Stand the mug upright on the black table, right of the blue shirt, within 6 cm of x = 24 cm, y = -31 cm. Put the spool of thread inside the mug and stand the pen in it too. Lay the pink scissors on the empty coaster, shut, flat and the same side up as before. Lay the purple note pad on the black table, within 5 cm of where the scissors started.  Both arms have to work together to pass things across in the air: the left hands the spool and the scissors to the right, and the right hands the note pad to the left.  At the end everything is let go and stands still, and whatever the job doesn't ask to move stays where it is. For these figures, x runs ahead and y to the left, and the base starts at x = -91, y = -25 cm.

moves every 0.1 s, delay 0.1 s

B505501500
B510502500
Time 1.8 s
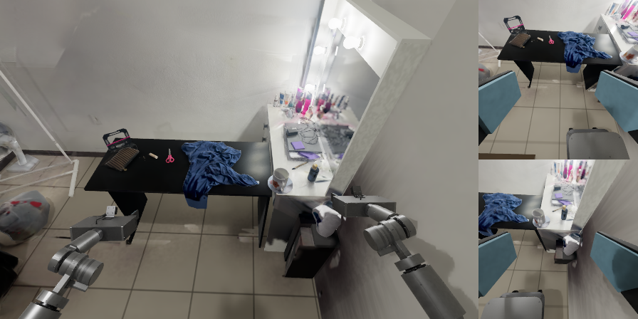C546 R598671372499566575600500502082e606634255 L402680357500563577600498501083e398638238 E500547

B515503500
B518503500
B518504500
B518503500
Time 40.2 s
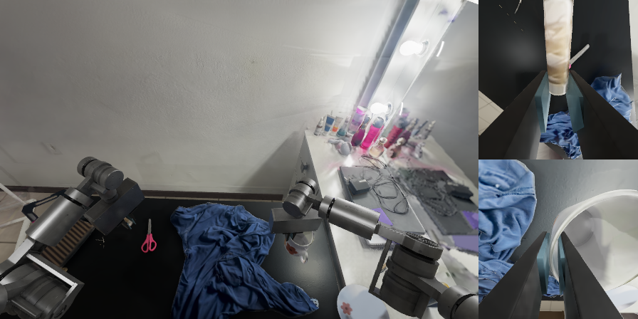C546 R546692340500600500600500508007e587608294 L410677344501600501550499587017e394618283 E500547

R500502500
R500502500
R500500500
hold
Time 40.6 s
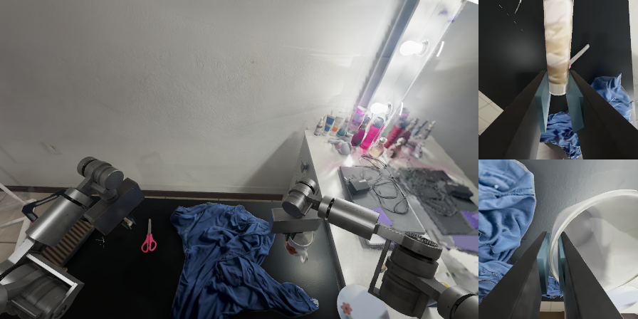C546 R546692341500600500600500508007e586608294 L410677344501600501550499587017e394618283 E500547

hold
hold
R500501500500500500535
R500501500500500500535
R500500500500500500522
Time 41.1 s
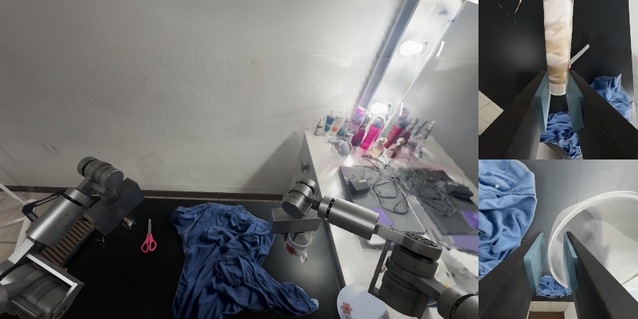C546 R546692341500600500600500508028e586608294 L410677344501600501550499587017e394618283 E500547

hold
hold
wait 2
R500478500
R500456500
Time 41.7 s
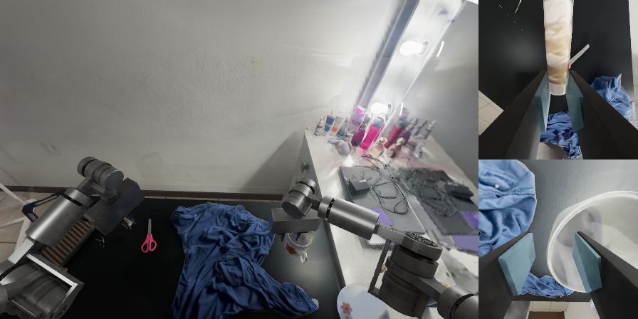C546 R546690340500600500600500508041e587607294 L410677344501600501550499587017e394618283 E500547

R500449500
R501449498
R501449498
R501449499
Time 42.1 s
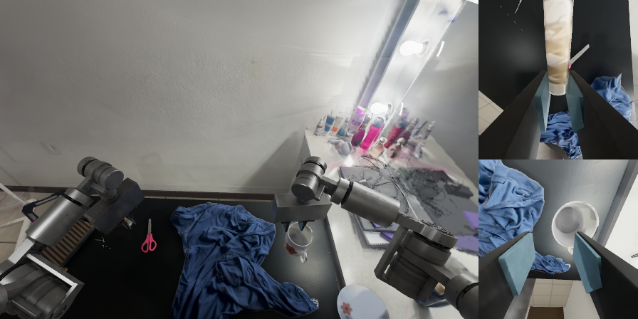C546 R546668339500600500600500508041e593603298 L410677344501600501550499587017e394618283 E500547

R500472500
R500494501
hold
hold
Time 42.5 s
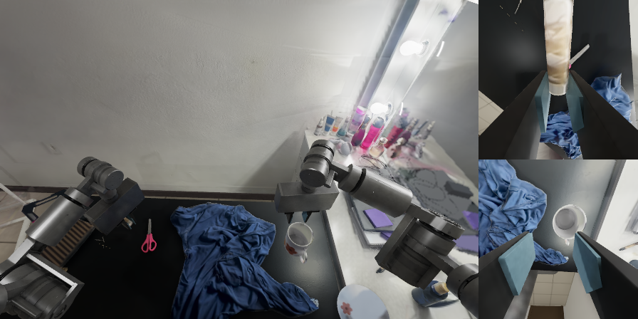C546 R546658340500600501600500508041e594599301 L410677344501600501550499587017e394618283 E500547

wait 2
L501500501500501500490e500500500
L505501502502505500490e501502499
L510503505504510500490e502504497
L516505506505514499490e504504496
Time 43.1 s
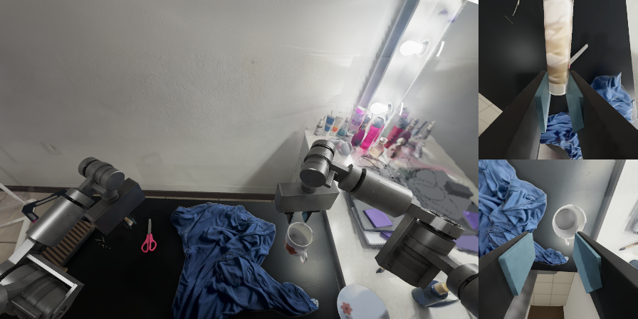C546 R546658340500600501600500508041e594599301 L411678345500600503554498584017e394619283 E500547

L522505508506518499490e505505495
L528506508508522499490e506506494
L533505508510525499490e506508492
L538504508511528499490e507508492
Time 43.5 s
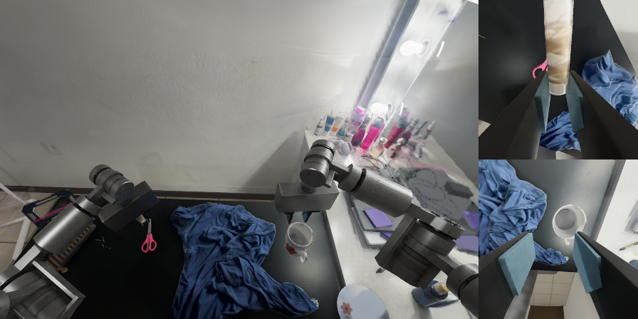C546 R546658340500600501600500508041e594599301 L421680349504599514577488563017e397621281 E500547

L544503507512530499490e508508491
L548501504513531499490e509508490
L552498501514533499490e509508490
L556495498515533500490e510508489
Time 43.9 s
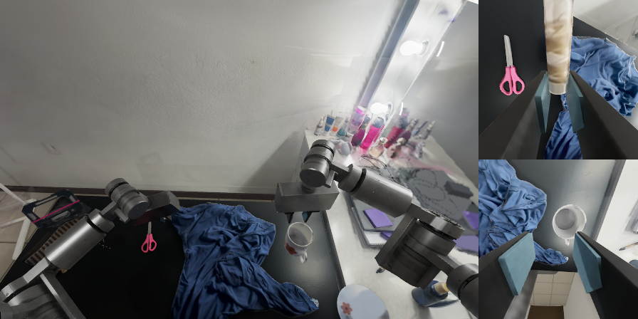C546 R546658340500600501600500508041e594599301 L441680352516594529596479517017e400624277 E500547

L558492495516532499490e510508489
L560489491517532499490e509508488
L559486488518531499490e509508488
L557483485518529498490e509507488
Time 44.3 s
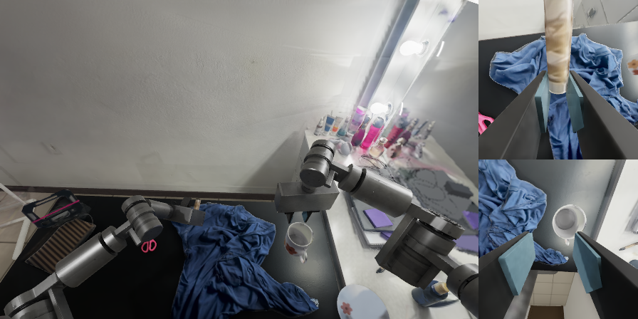C546 R546658340500600501600500508041e594599301 L467675350534585541591482463017e404628272 E500547

L554481482518527498490e509506489
L551480480517524498490e508506489
L545480480516521498490e508505490
L539480481515519498490e507504491
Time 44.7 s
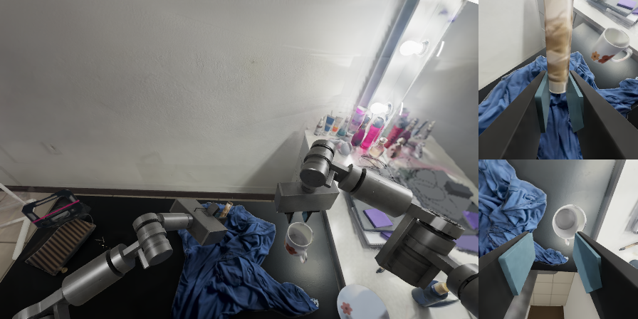C546 R546658340500600501600500508041e594599301 L490666343553571545568496427017e408630267 E500547

L533482483513515498490e506503493
L526485485511511498490e505503494
L518489488508508499490e503502496
L510494493504505500490e502501498
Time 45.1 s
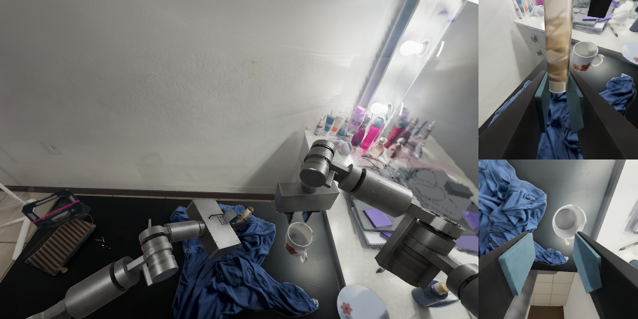C546 R546658340500600501600500508041e594599301 L504658337565561545551509415017e410631264 E500547

L504498498e502500500
hold
hold
hold
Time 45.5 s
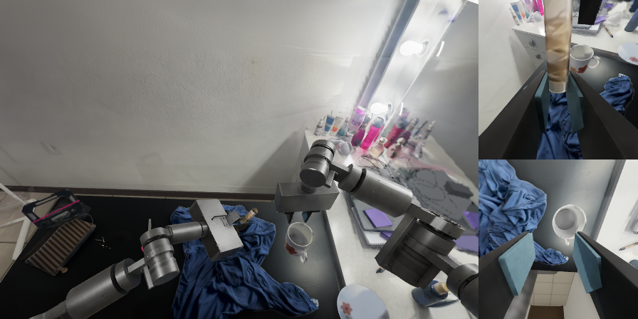C546 R546658340500600501600500508041e594599301 L506657336566560545548512413017e411632264 E500547

hold
R494498500498505503500e499499501
R478491500493516512500e498496503
R460480500486528522500e497493505
R449468502480535527500e495492506
R447458505477534527500e494492506
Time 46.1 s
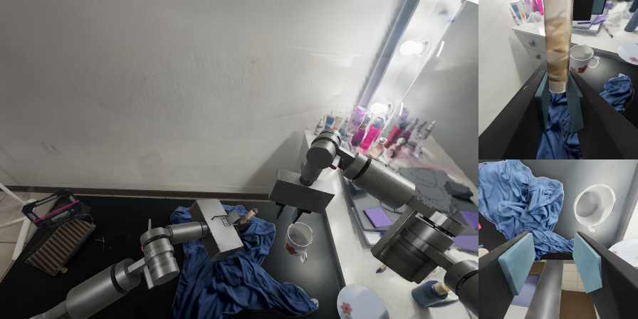C546 R534652338474596487594522474041e594597302 L506657336566560545548512413017e411632264 E500547

R454458505478528524500e495493505
R471470504486517515500e498496503
R491489502495505505500e499498501
hold
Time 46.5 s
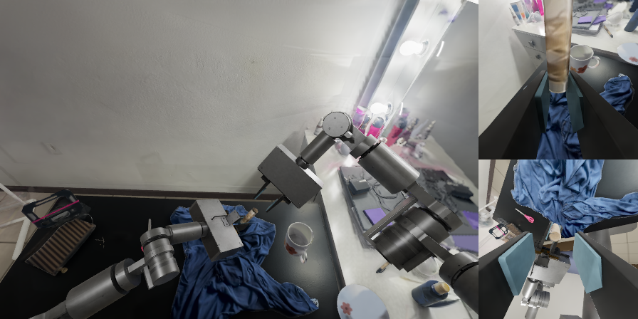C546 R518638340443579479570534437041e592595304 L506657336566560545548512413017e411632264 E500547

hold
hold
hold
R493512497e496506496
R480533491e487516490
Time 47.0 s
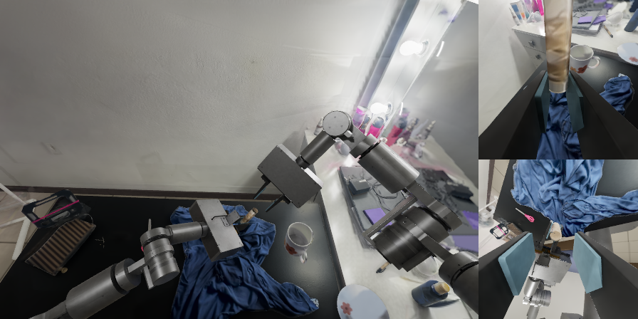C546 R517638340442579479570534437041e591595304 L506657336566560545548512413017e411632264 E500547

R479537487e485517489
R490518492e493509494
R498504498
hold
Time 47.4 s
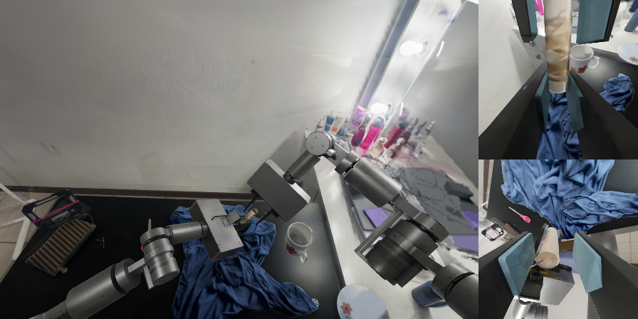C546 R511649336443579478570533437041e587599301 L506657336566560545548512413017e411632264 E500547

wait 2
R500497502501500499500
R500494504
R500496502500500499460
R500499500500500500460
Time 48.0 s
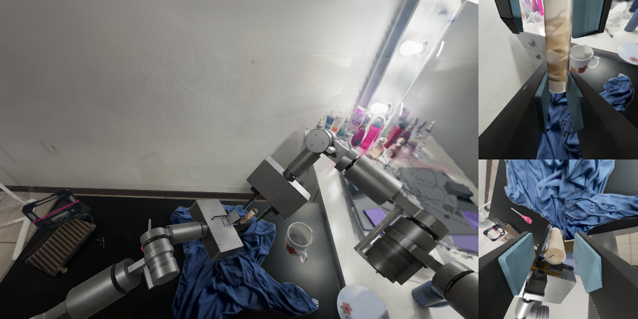C546 R511647338443580479570534437033e587598301 L506657336566560545548512413017e411632264 E500547

R499500500500500500475
R500500500500500500484
R500500500500500500484
R500501500500500500484
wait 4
L500500500500500500540
L500501500500500500540
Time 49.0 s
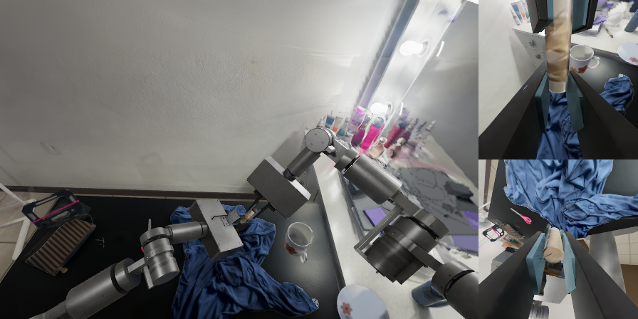C546 R511647338444580479571533438017e587598301 L506657336566560545548512413022e411632264 E500547

L500501500500500499540
L500500500500500499527
L500501500499499500510
hold
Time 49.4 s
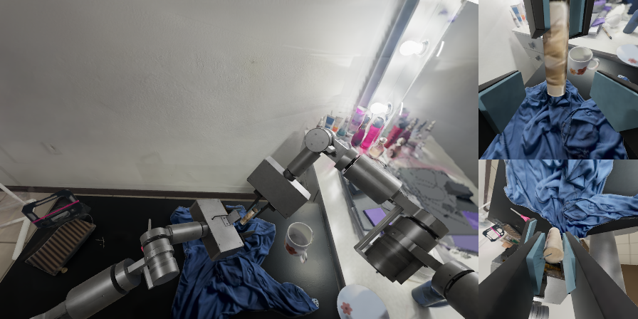C546 R511647338444580479571533438017e587598301 L506657336567559545548512413072e411632264 E500547

hold
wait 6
R513482505
R526464509
R517478508
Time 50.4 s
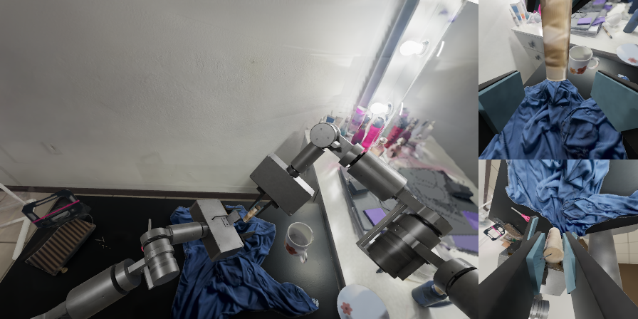C546 R515642338444580478571533438017e588597302 L506657335567559545548511413073e411632264 E500547

R504496503
hold
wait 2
R504505501500501497490e500500500
R517518503499506491490e505504498
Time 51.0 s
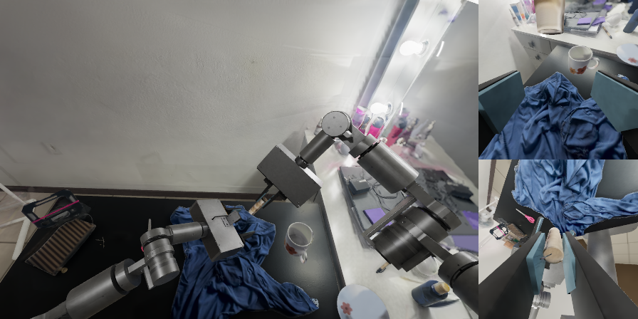C546 R518638341444580479570533437017e592595304 L506657335567559545548511413073e411632264 E500547

R533533504499512483490e511509495
R546542504500515478490e515512492
R553545503502517476490e517514490
R555544501503519475490e518515489
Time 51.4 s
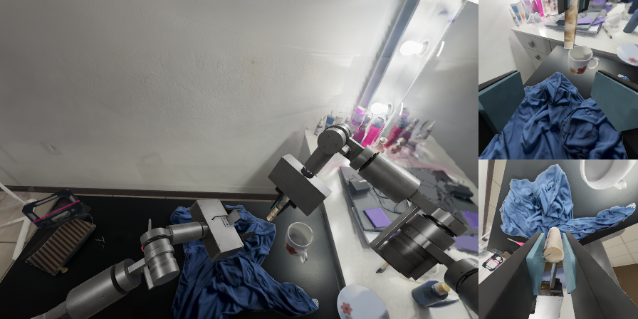C546 R533653343465593489563515424017e596598302 L506657335567559545548511413073e411632264 E500547

R553539498504518477490e517514489
R546531497506515482490e516512489
R535522496505511486490e513510491
R520513497503506492490e506505495
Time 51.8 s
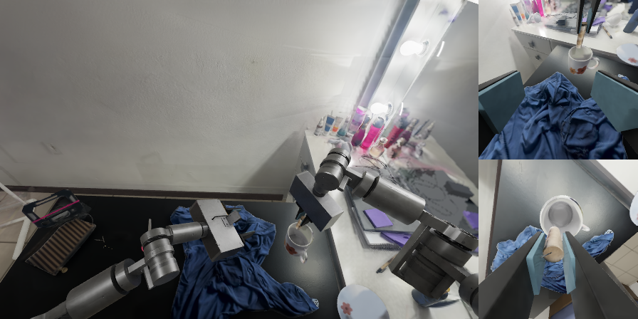C546 R555668342494600501544504410017e603603297 L506657335567559545548511413073e411632264 E500547

R507505499501502498490e503502498
R502501499
hold
hold
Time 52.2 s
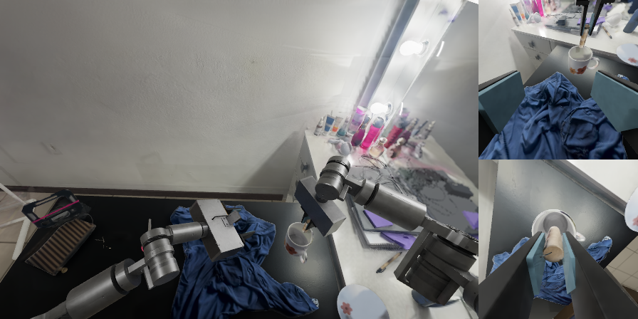C546 R558670342499600503541503409017e604605296 L506657335567559545548511413073e411632264 E500547

hold
R498508501e497502499
R496526502e492506496
R496544502499500500490e487510493
R499553501e485512491
R502549500500499500490e487512491
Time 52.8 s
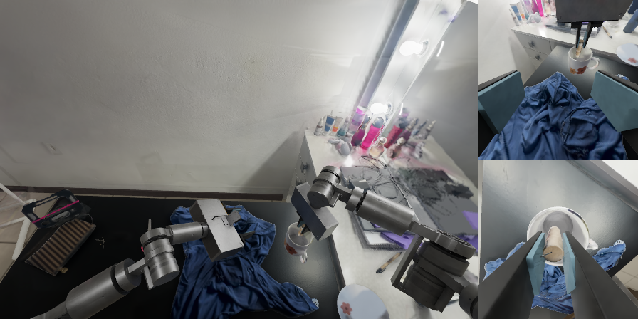C546 R557684343498600503541503409017e601607294 L506657335567559545548511413073e411632264 E500547

R503531498e492508493
R502511498e497503497
R500502499
hold
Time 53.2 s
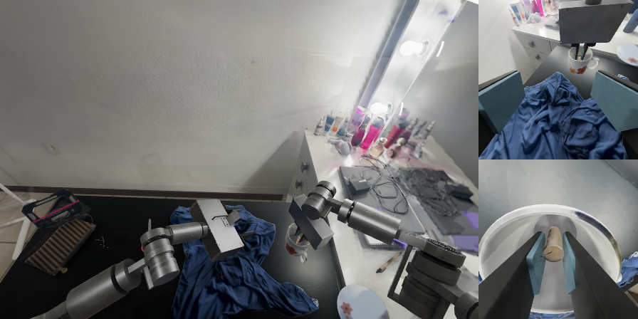C546 R558695342498600502542503409017e597611292 L506657335567559545548511413073e411632264 E500547

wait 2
R501502500
R501503500
R500502500501500499490
R501502500
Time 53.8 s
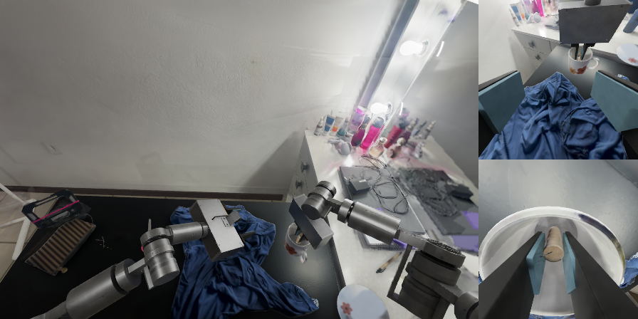C546 R558695343499600503542503409017e597611292 L506657335567559545548511413073e411632264 E500547

R501503500
R501503501
hold
R500501500
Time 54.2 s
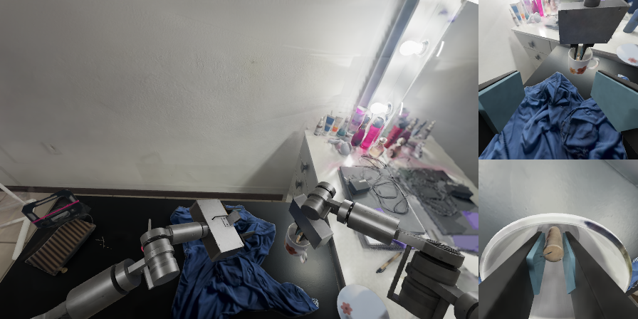C546 R558696343499600504542504409017e597611292 L506657335567559545548511413073e411632264 E500547

R499502499
R500502499
R500502500
R500502500
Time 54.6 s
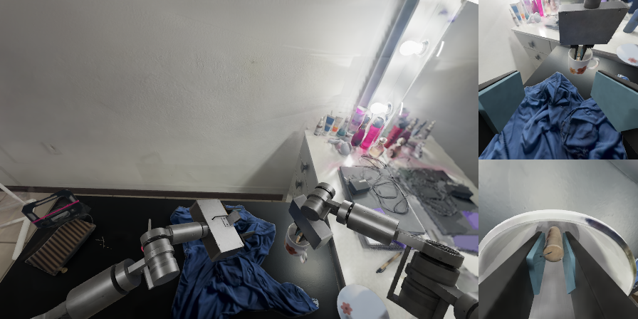C546 R558696343499600504542504409017e597611291 L506657335567559545548511413073e411632264 E500547

R500502499
R500502500
R500502500
R499502499
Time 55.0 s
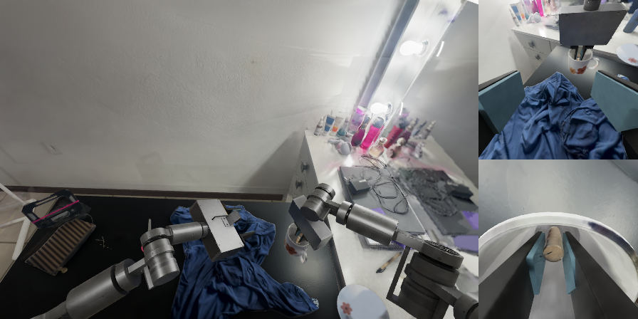C546 R558697343499600504542504409017e597611291 L506657335567559545548511413073e411632264 E500547

R499502500
R500500500
R500500500
hold
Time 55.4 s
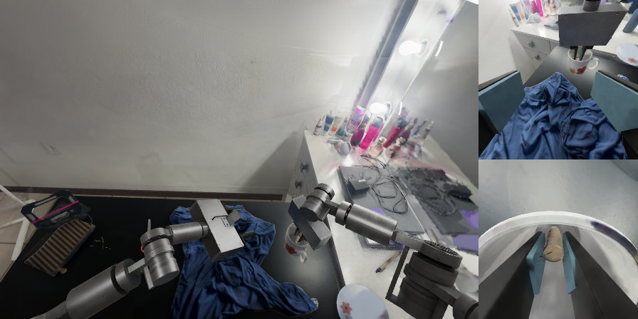C546 R558697343499600504542504409017e596611291 L506657335567559545548511413073e411632264 E500547

R500499500
R500498500
R500500499
R500500500
hold
R500499500500500500514
